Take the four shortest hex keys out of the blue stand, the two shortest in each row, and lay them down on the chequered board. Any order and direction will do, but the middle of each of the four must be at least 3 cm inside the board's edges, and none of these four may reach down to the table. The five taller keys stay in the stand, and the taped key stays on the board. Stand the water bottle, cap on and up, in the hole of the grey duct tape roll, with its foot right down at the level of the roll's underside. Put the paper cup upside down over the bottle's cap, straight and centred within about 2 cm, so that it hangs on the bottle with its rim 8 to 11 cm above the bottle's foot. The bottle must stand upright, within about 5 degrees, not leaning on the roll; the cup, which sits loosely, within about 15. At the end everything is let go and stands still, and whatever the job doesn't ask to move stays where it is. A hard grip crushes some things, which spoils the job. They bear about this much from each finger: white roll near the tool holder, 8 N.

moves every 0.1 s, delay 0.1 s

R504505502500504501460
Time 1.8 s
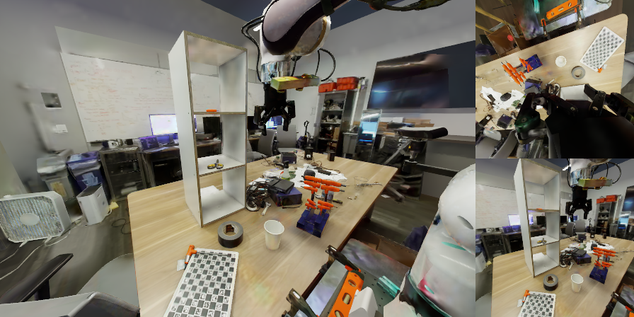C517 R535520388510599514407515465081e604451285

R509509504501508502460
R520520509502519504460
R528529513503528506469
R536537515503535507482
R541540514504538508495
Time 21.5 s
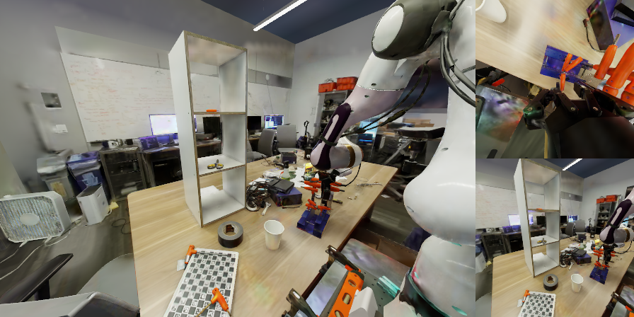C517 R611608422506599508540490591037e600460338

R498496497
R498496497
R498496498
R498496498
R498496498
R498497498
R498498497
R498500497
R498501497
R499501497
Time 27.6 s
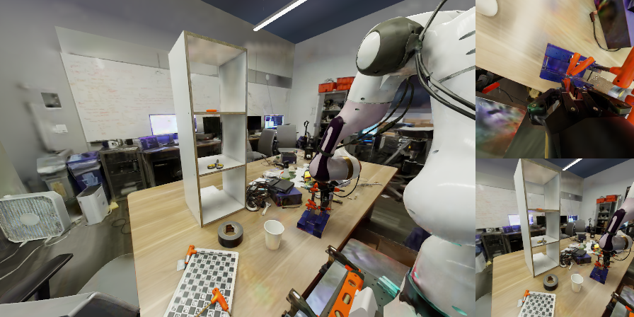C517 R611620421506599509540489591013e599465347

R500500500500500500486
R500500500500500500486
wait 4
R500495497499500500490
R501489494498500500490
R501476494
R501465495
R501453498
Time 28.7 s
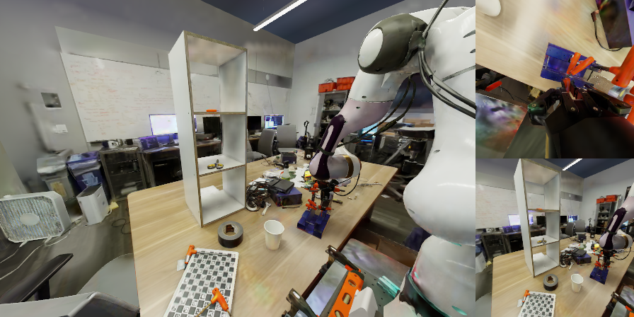C517 R611618420506600507540491591013e599464346

R501444500
R501441500
R501443499
R499442500
R497441501
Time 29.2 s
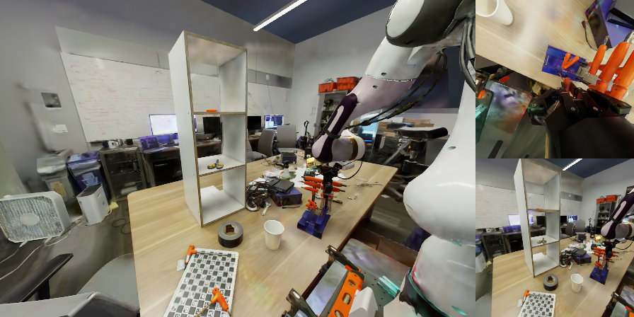C517 R612598420506600507540492591013e600456330

R485440496499501502490
R473439492497502504490
R451451482493502506490
R432464475489503509490
R416485469486504511490
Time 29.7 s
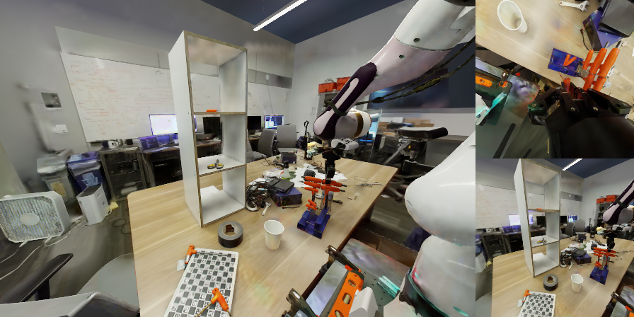C517 R606578415504600502540497592013e601451313

R409501467484504512490
R409513467483504512490
R410520467482505512490
R411526467482505512490
R411531468481505511490
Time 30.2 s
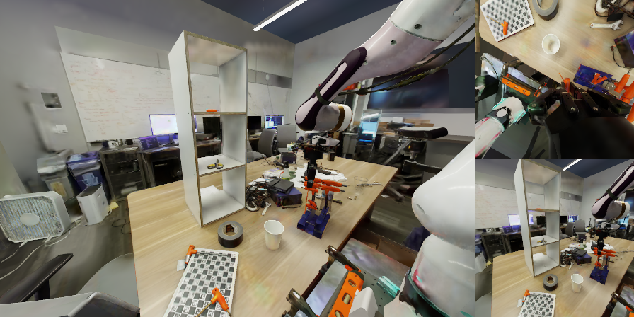C517 R579576399492598484541518590013e599450308

R411535468481505511490
R410536468481505510490
R410536469481505510490
R409535469481505509490
R409536469481506509490
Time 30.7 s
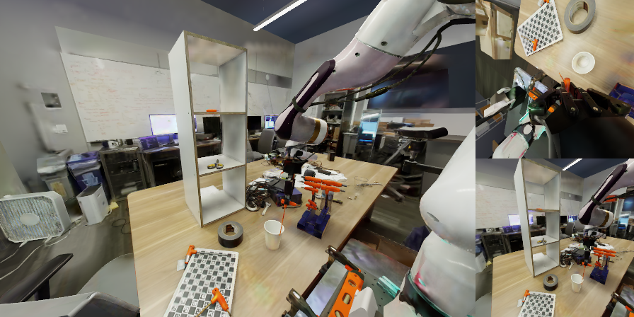C517 R547587380478590461539544581013e592453318

R408537469481506509490
R408539468481506509490
R409541468480506509490
R408545468481506509490
R407548468481506510490
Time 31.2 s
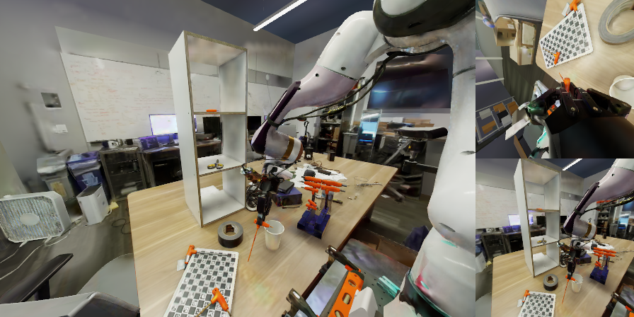C517 R518598364468576444536564567013e581459332

R409554470483506510490
R411560472485506510490
R425567478488506509490
R437572483490506507490
R457572493493505505490
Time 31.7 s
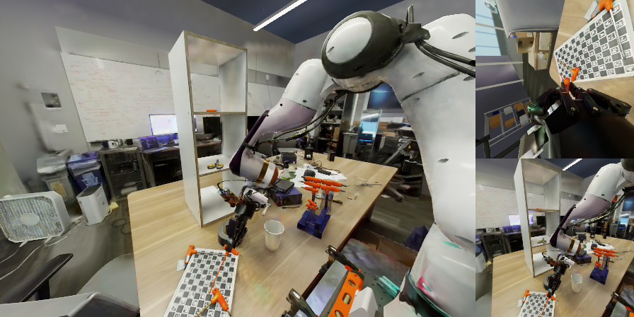C517 R491613349459561432532579552013e568474348

R472570502496504503490
R483561509497503503490
R488554512498503502490
R490543512499503502490
R491535510
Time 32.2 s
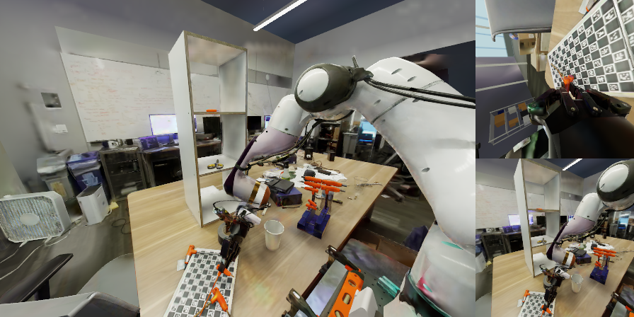C517 R486631348457556429530583548013e561490358

R492530507500503500490
R493528504500503499490
R494527504501503499516
R494527503501503499516
R494527504501503499516
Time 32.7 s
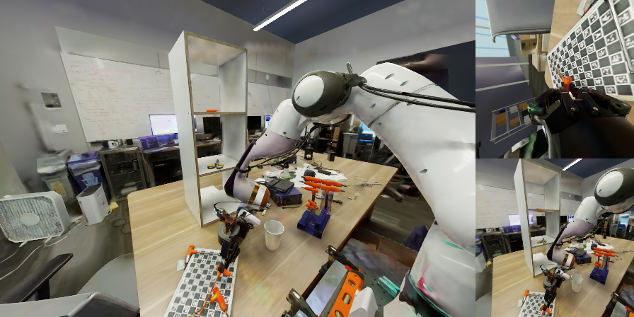C517 R486632349456555429529584546013e561492360

R494526503500503499511
R493523502500503499500
R492521503
R492519501
R493514500
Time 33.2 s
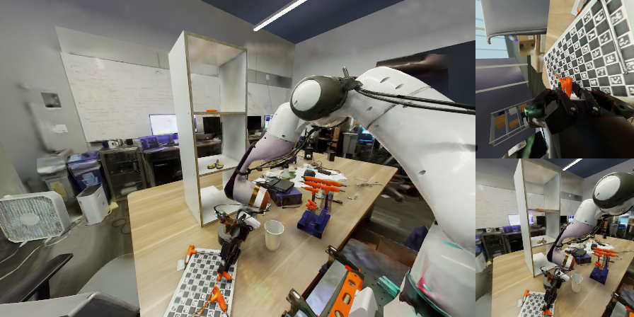C517 R486636350456556430531583547029e560495361

R496508499
R498502500
R500498501
R501495501
R502495500
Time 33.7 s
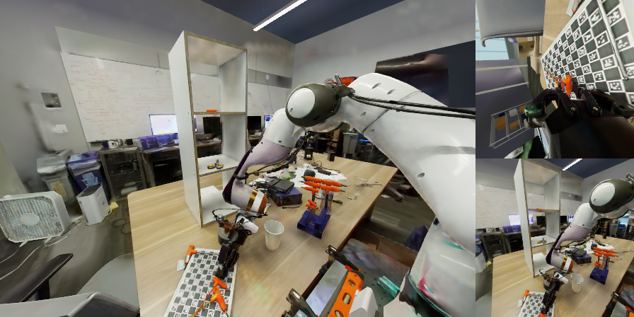C517 R484640350455556430532583546029e558498361

R502496500
R502496499
R502496499
R502496499
R502496499
R502496499
R503497499
R503497498
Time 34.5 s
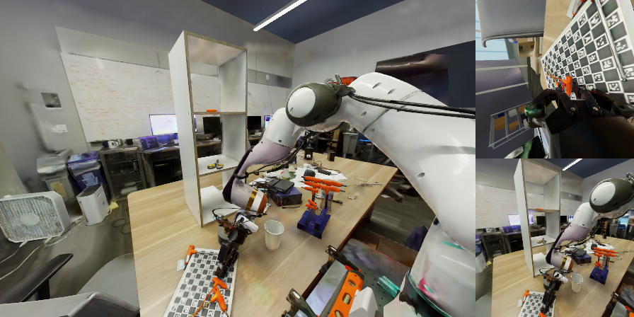C517 R484640350455556430531583546029e558498361

R503498497
R503499498
R502499499
hold
hold
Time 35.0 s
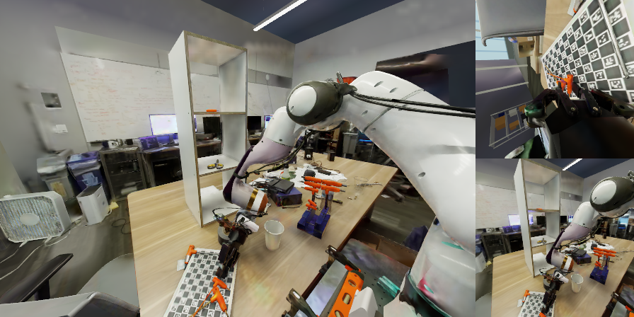C517 R485639350455556430532583546029e558497361

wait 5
R501495503
R504490507
R514477516503496502508
R524465525505492503508
R541456532511484505508
R553452536516477506500
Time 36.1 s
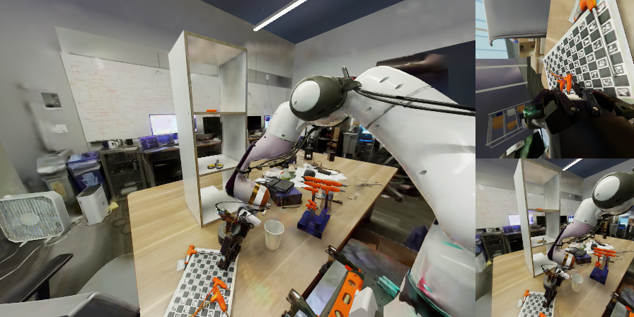C517 R486635354454556431529583548036e560494360

R561455535520472508500
R564459532521469508500
R565466528522468508500
R565471527522467508500
R565475527521466509500
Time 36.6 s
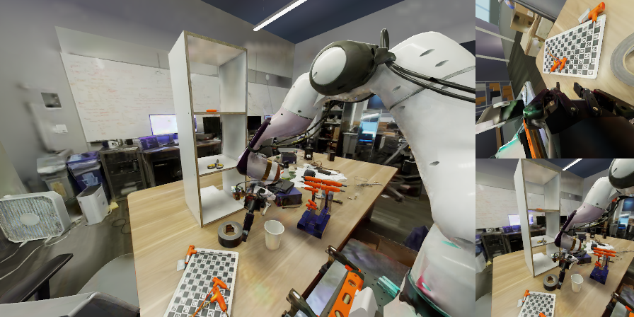C517 R506619369468568434501570572037e569478353

R565477529521466509500
R566479532521465508500
R566481534521465508500
R566484536521465508500
R566486537521465508500
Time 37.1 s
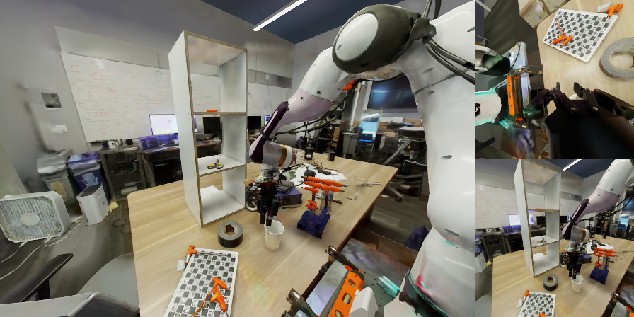C517 R529610380484581444460547579037e578467345

R566489538521465508500
R567491539520464507500
R567492540520464506500
R566493541519464505500
R565495542519463505500
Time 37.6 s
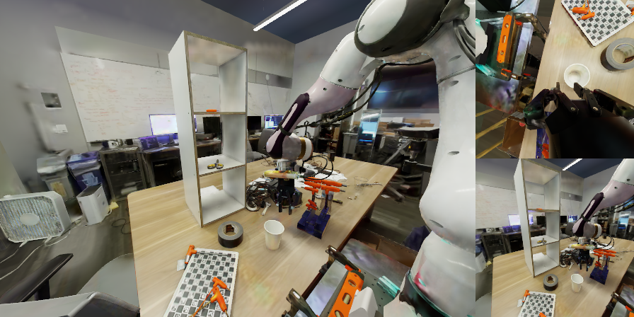C517 R556606395494593463421518559037e586461338

R565496542518463504500
R565497543518462503500
R564498544518462502500
R563499545518462500500
R562499544518463499500
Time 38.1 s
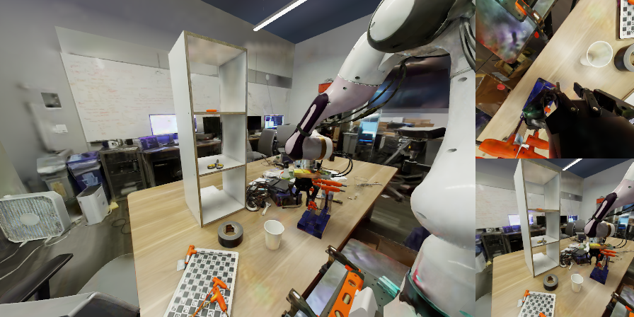C517 R580606410498599484402501519037e593459336

R557500542517465497500
R553501540516466496500
R540502533512473496500
R529504527509479496500
R516505520505486497500
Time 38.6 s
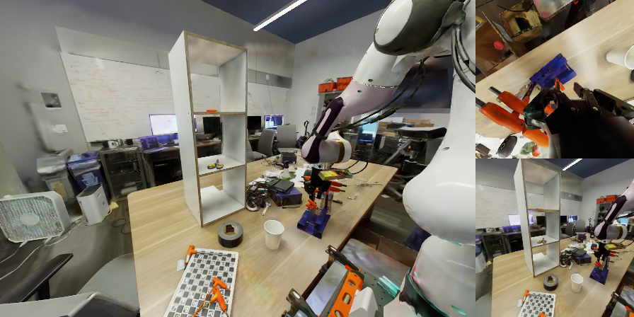C517 R601605422501600504402501481037e599459337

R506506516503491497500
R500507513502494498500
R498507512501496498500
R499507511501496498500
R500507511501497498500
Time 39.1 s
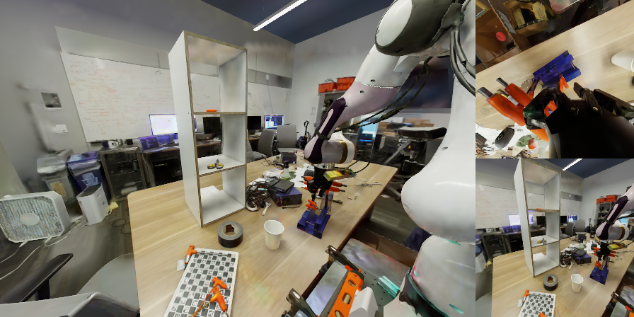C517 R604604424501600507404503473037e600459337

R501507510501498498500
R501505509
R501503508
R500500506
R500499504
